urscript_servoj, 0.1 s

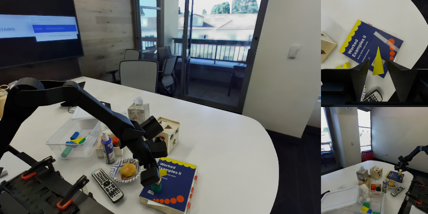R joints -34 129 78 -14 5 19, 397 -284 137, 30 -30 -90, -80 -59 -7, 41. Camera -10 -533 640, 79 44 -43, 48 -87 -1
servoj([-0.5932, 2.2563, 1.3612, -0.2425, 0.0819, 0.3377])
rq_move(132)

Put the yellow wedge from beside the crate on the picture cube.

servoj([-0.5920, 2.2369, 1.3497, -0.2492, 0.0834, 0.3387])
